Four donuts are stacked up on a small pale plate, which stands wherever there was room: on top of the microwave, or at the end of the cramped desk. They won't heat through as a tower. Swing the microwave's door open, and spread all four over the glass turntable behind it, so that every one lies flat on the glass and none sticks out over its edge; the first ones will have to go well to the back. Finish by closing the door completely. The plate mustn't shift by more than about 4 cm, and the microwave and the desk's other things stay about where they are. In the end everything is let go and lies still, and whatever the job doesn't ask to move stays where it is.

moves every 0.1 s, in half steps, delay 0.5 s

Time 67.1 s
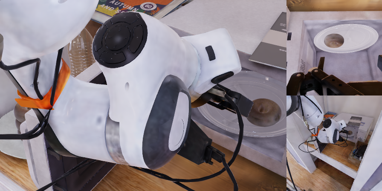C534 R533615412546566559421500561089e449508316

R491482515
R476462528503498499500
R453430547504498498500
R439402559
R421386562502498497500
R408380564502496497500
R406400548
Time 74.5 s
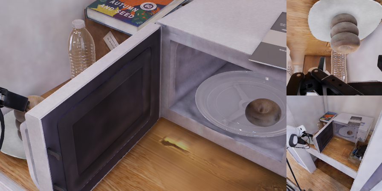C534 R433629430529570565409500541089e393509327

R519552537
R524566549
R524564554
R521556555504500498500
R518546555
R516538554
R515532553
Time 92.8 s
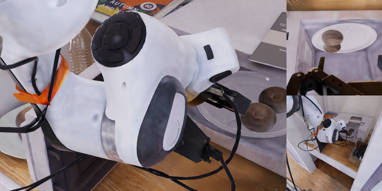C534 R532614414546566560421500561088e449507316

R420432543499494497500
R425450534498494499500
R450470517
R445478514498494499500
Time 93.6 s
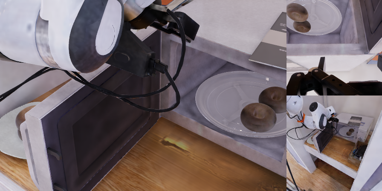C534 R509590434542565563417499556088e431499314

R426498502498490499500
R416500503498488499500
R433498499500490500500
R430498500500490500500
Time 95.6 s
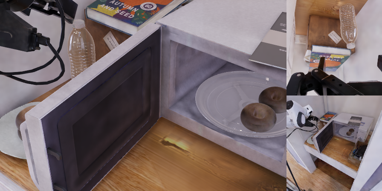C534 R454590446525568569406499534088e410496311

R475554487505504496500
R475568480504506498500
R480552486505506499500
R483558485505508499500
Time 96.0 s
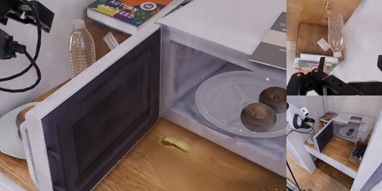C534 R443595444521571567405499531088e406496311

R487562483505510499500
R488574477505512499500
R491556483507510500500
R493560481507510500500
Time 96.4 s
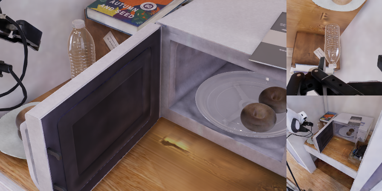C534 R437606441522572565405501531088e401498315

R494558482507510500500
R495560481507510500500
R498554485507508500500
R500536493508506498500
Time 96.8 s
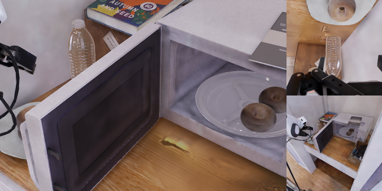C534 R435615437524574563406501534088e398501318

R502528497508506498500
R504520498508506498500
R501518498507506500500
R501516498509504501500
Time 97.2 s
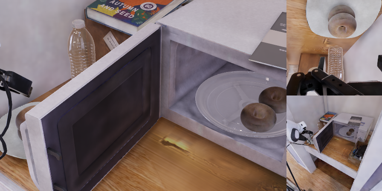C534 R433626433526574561408501538088e393506323

R500512500509504501500
R500512500509504501500
R503510499507504500500
R501510498508504498500
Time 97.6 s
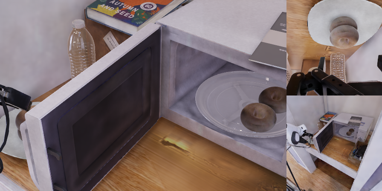C534 R433631431528575560409502540088e391509326

R502506501510504499500
R501500503510502499500
R501496505510502499500
R501492505509502501500
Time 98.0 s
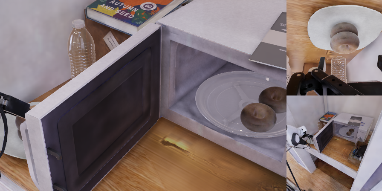C534 R433634430528575560409501541088e390511327

R503492507509502501500
R501490505509502501500
R502494504507500500500
hold
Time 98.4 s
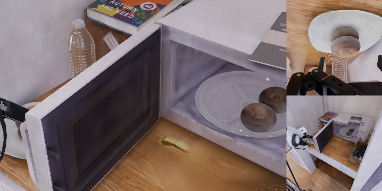C534 R433636429529575560409502542088e389512328

hold
hold
hold
hold
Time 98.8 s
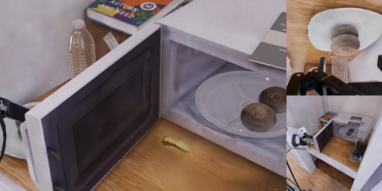C534 R433635430529573562410500543088e389512329

hold
hold
hold
hold
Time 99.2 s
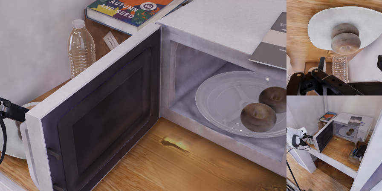C534 R433635430530572563410500543088e389513329

R504514512
R509532524
R517552541501500498500
R524566557
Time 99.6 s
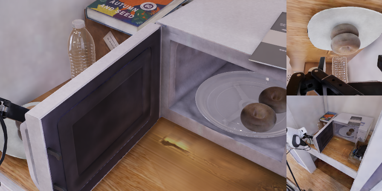C534 R433635430529572563409500542088e389513329

R526566562505502496500
R525562564505502496500
R522552565
R519546565
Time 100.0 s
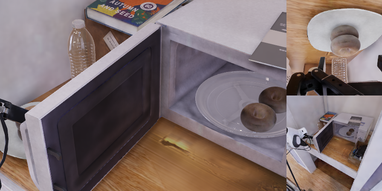C534 R434638431529573562409499542088e390515332

R518538562
R519534558
R512526542
R506518529
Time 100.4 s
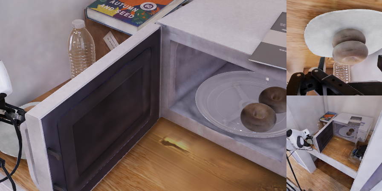C534 R437646437530572562410500543088e391523339

R500514519
R497510512
R497508510500500500460
R498508508500500500460
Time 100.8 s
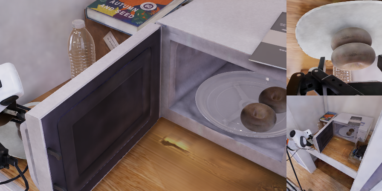C534 R440650443530571564410500543088e392528343

R499508506498500499460
R500506504498500499460
R501506503497500501460
R502504501497500501460
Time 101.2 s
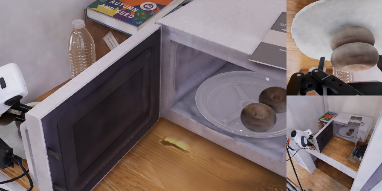C534 R441651445530570564410500543085e393530344

R503502499500500500460
R501502498500500500460
hold
hold
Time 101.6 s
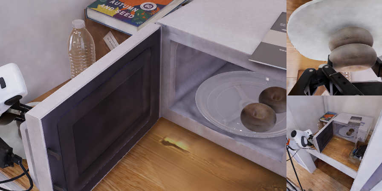C534 R440651446530570564410500543065e393531345

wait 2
R499478497
R498456496
R499434495
R498414492
R499424486
R496444479
R494466475
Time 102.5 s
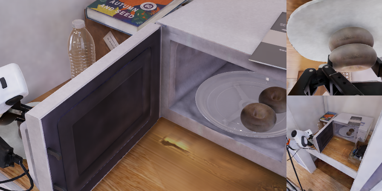C534 R440651447530571564410500543065e393531345

R497480475
R499484478
R501484479
R499482483
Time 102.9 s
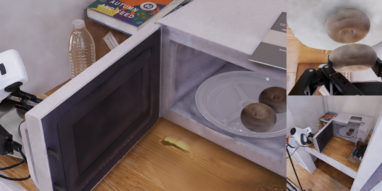C534 R441643449530570565410498543065e394527342

R497486489
R497490493
R499496497
hold
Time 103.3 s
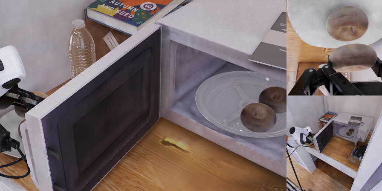C534 R440642447530570565410499543065e393524341

R503502502
R502502504
R501502505
R501502505
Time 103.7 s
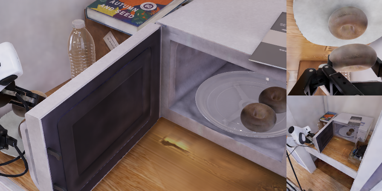C534 R440640445530571564410500543065e393522339

R501502505
R501502505
R501502505
R501502505
R504476509503498499490
R506448513503496499490
R509404517504492498490
R509370517505490499490
R507346516505486499490
R504338509504486500490
R513340494503486499490
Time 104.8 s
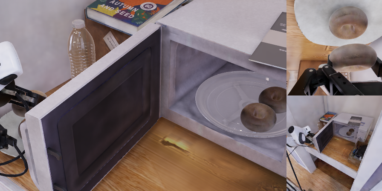C534 R440639445530571564409500542065e393521338

R520346482503486499490
R543364460503490499490
R564380445504492500490
R573414434502496501490
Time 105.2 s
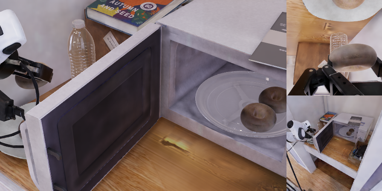C534 R444619452529566569408501538065e397512332

R575442431502498501490
R572460431502500501490
R544476447
R543480451502498501490
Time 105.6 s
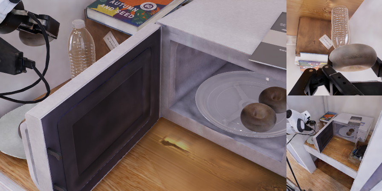C534 R451597451528563573406501535065e405502321

R546482451504500500490
R558480446
R543482456506500501490
R545478457508502502490
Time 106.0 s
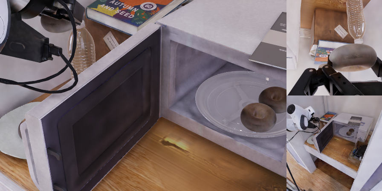C534 R463590444529562573407501537065e412496313

R546476455511502502490
R552476452511504502490
R538482460508502502490
R542482458508502502490
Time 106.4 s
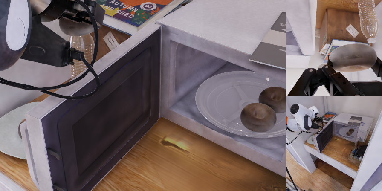C534 R474588436532562572408503538065e417494309

R544480459510502503490
R557478452510504503490
R542482462510504503490
R543490463507504504490
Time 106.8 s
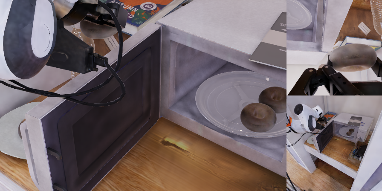C534 R485586430535560572409503541065e422493306

R544500466506502506490
R555506463506502506490
R547502472507502504490
R549520485504504505490
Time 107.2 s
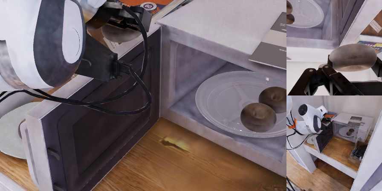C534 R495584424537559572410503544065e425493303

R542544500501504505490
R547564507499504506490
R538554511499502506490
R534564518499500506490e543534552
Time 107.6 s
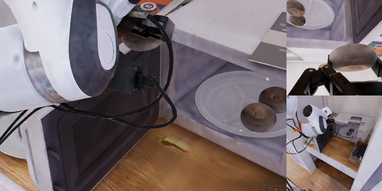C534 R502585418538559571411502545065e428493302

R531570521498500508490
R532582524498500508490
R526568523498500508490
R526572530500500507490
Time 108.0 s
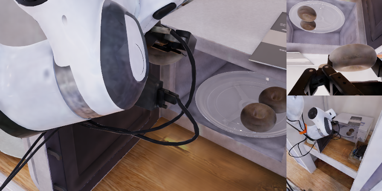C534 R511591414540561568413503549065e433495305

R527574537500500507490
R530584539499500509490
R522568537502500508490
R525570543503500507490
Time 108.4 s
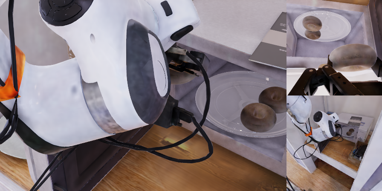C534 R515600414540564565413503550065e437499310

R528570550503500507490
R530578558503500507490e555570547
R524564549504500505490
R528568554504502505490
